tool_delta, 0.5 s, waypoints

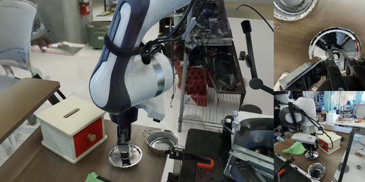R -34 544 611, -1 100 -1, -2 -1 -100, 18. Camera 593, 0 50 87, 100 0 0

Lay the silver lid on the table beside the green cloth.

R494498530501500502483
